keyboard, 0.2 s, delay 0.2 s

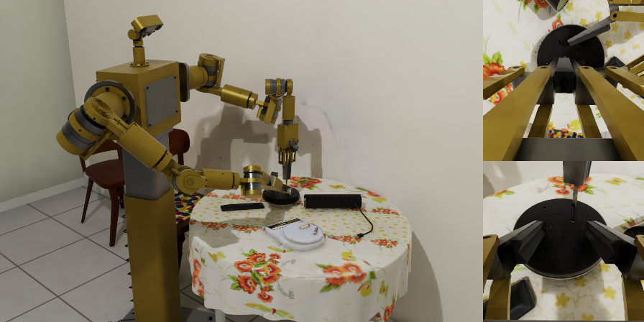R 165 827 1891, 34 55 76, 91 0 -41, 61. L 189 765 1915, 0 100 -3, -74 -1 -68, 0. Camera 875, 0 34 94, 100 0 0

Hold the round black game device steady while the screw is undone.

L> d1 r1 q13 x1
